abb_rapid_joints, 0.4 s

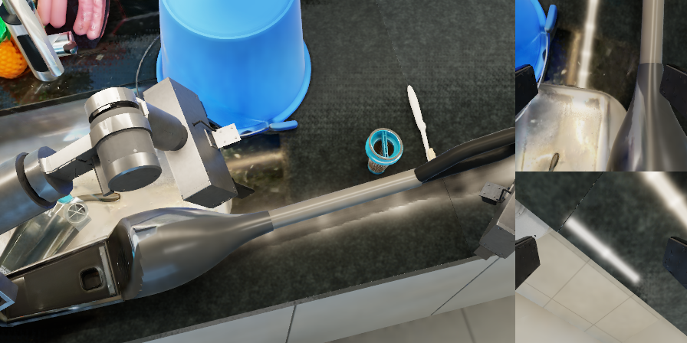R joints 144 -52 -109 -112 75 141 8, 321 -424 199, -2 1 -100, 67 -74 -2, 94. L joints -151 -95 158 -91 -57 86 -1, 492 -30 294, 8 -42 -90, -99 -13 -2, 94. Camera 78 32 1266, 37 -9 -92, -24 -97 0
T_ROB_R: MoveAbsJ [143.9,-51.8,-109.3,-112.4,75.3,140.8,7.8], vmax, fine, tool0;
T_ROB_R: g_MoveTo 94.0;
T_ROB_L: MoveAbsJ [-150.8,-95.1,158.3,-90.9,-56.9,86.5,-1.4], vmax, fine, tool0;
T_ROB_L: g_MoveTo 94.0;

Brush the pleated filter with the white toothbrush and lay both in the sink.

T_ROB_L: MoveAbsJ [-135.5,-100.7,158.4,-89.4,-41.5,63.7,-0.2], vmax, fine, tool0;
